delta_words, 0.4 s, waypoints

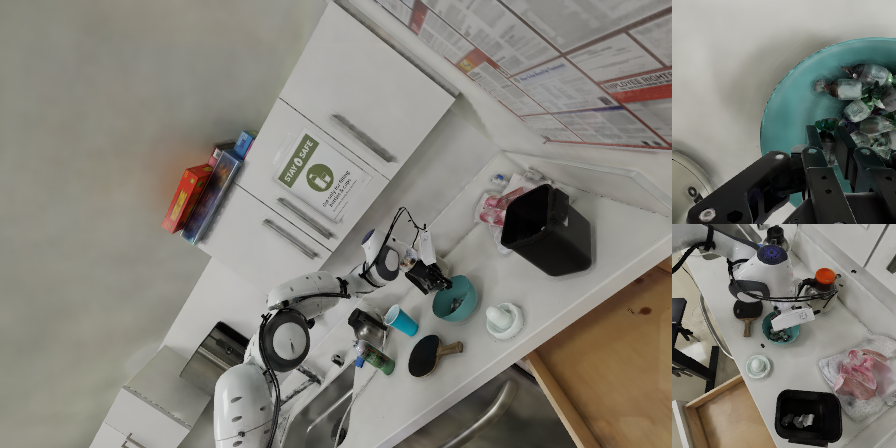R -25 506 928, 8 99 14, -52 16 -84, 17. Camera 597, -9 7 99, 59 81 0

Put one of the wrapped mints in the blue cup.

R left 119 up 62 away 73 tipaway 14 cw 7 close 16
